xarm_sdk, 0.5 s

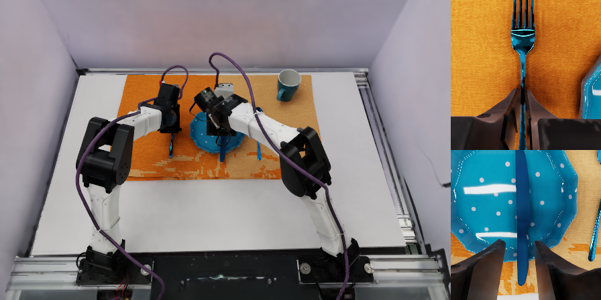R 426 8 81, 56 -3 -83, -4 -100 1, 34. L 479 182 21, 58 1 -82, 1 -100 -1, 5. Camera -168 11 964, 51 -1 -86, -1 -100 1
right.set_servo_cartesian([425.8, 8.2, 81.0, 179.2, -34.0, -2.0])
right.set_gripper_position(335)
left.set_servo_cartesian([478.8, 182.3, 21.2, -179.1, -35.1, -0.2])
left.set_gripper_position(46)

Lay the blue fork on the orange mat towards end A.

right.set_servo_cartesian([425.5, 6.3, 47.5, 179.3, -34.0, -2.0])
right.set_gripper_position(341)
left.set_servo_cartesian([478.6, 182.3, 23.5, -179.7, -35.1, 0.1])
left.set_gripper_position(212)
